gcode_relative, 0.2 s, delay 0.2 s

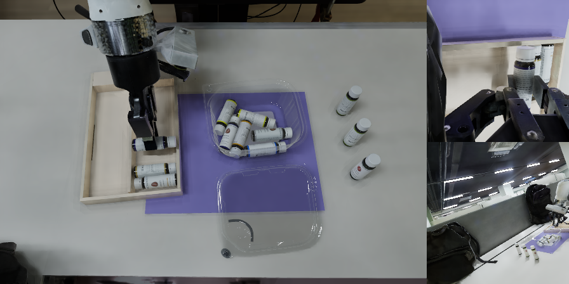R 584 -196 54, 48 7 -87, 87 6 49, 21. Camera 836 -81 553, -44 0 -90, 1 100 -1

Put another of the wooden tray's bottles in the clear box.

G91 G1 X-4.5 Y25.9 Z6.1 A0.7 B5.5 C-3.8 S0.0
